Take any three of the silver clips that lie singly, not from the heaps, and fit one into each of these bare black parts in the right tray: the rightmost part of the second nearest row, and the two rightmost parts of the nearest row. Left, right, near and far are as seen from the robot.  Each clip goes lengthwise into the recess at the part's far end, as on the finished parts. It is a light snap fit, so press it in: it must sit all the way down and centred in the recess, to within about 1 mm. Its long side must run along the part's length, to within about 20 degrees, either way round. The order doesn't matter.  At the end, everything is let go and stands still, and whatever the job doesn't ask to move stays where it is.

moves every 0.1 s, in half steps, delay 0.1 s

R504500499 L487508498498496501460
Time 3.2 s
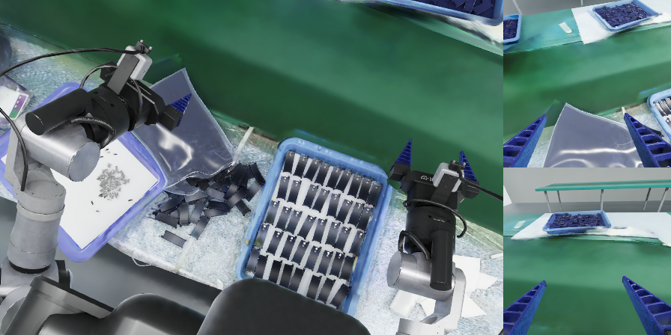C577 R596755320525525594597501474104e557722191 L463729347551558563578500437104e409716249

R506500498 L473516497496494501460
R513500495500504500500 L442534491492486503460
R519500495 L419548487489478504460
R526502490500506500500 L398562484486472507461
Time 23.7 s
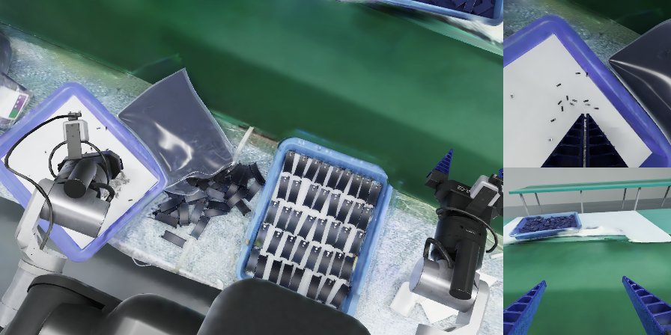C577 R616755312539525589591501459104e560722190 L420772324494580560600500509005e402712223

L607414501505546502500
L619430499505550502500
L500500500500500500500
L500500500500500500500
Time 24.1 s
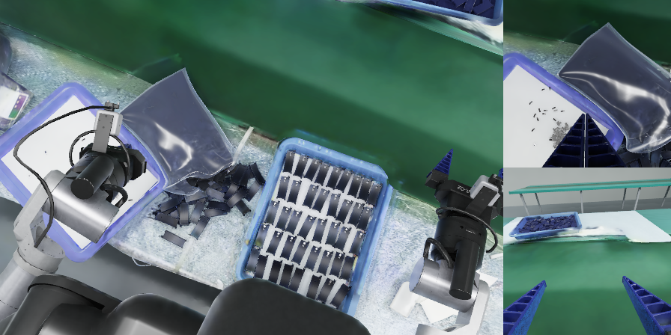C577 R616755312539525589591501459104e560722190 L437759324509579561599501483004e397709228

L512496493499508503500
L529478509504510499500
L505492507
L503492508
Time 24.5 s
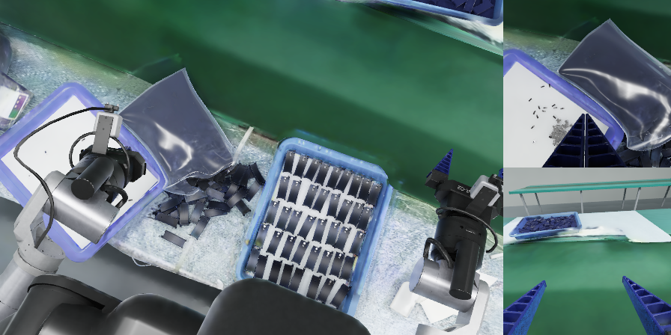C577 R616755312539525589591501459104e560722190 L438759322509580559598502482004e397709228

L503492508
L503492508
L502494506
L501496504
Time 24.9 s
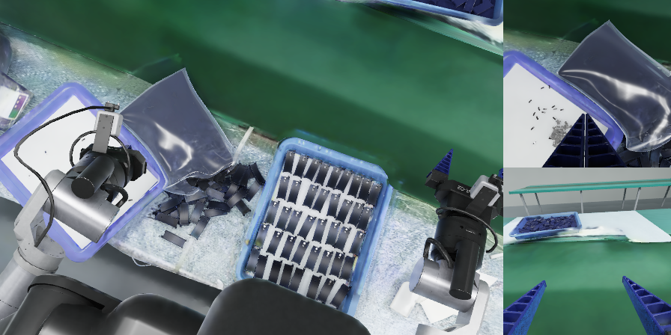C577 R616755312539525589591501459104e560722190 L438759323510580560598502482004e397709229

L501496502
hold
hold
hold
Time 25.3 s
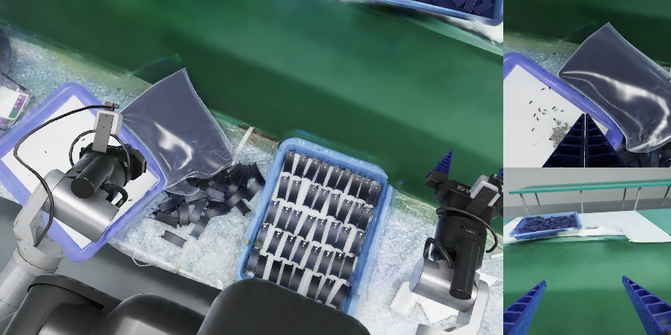C577 R616755312539525589591501459104e560722190 L438758323510579560598502482004e397708229

hold
L494506500500506500516
L487512500500512500516
L468528499500524500510
L456536501498536501500
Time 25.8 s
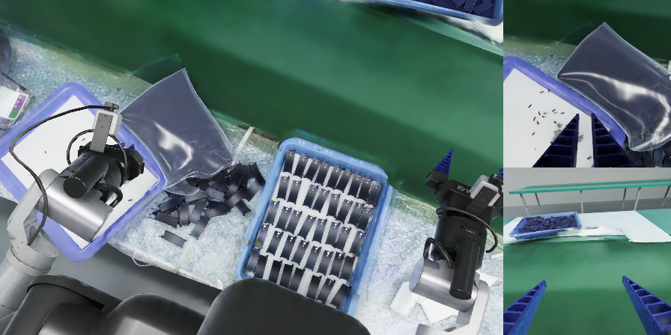C577 R616755312539525589591501459104e560722190 L438759324516578560596501473019e393705229

L434552499497542503500
L430560502499548503500
L423572500497544503500
L434570499496538501500
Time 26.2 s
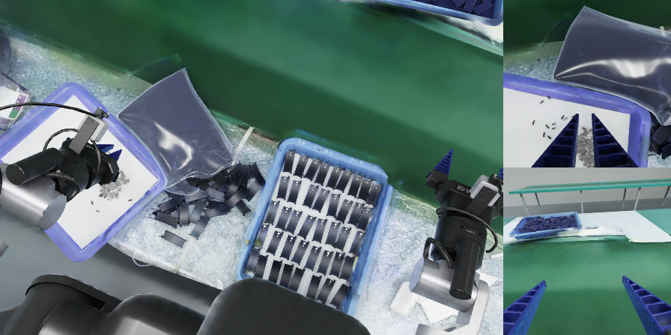C577 R616755312539525589591501459104e560722190 L429769324536578551581501442019e381690232

L451548501499522503500
L462546505501516502500
L469554503498516501500
L475548501497508499500
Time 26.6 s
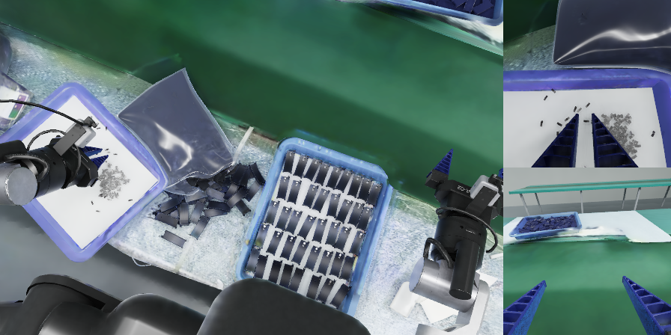C577 R616755312539525589591501459104e560722190 L420779324544579543568502427019e379686241

L488532502
L496516499
L500506500
hold
